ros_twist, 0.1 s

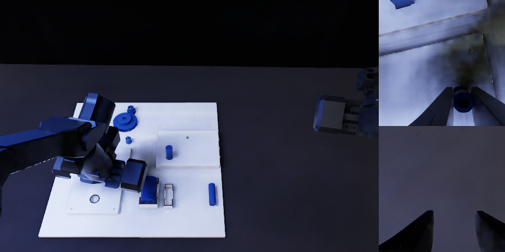R 332 -301 212, 69 -11 -71, -16 -99 0, 27. L 301 191 36, 28 -5 -96, -19 -98 0, 9. Camera -117 2 705, 65 2 -76, 2 -100 0

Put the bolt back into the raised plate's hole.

right_twist: {linear: {x: 0.000, y: 0.000, z: 0.000}, angular: {x: 0.00, y: 0.00, z: 0.00}}
right_gripper: {position: 0.028}
left_twist: {linear: {x: 0.000, y: -0.002, z: 0.093}, angular: {x: -0.03, y: 0.00, z: -0.01}}
left_gripper: {position: 0.003}
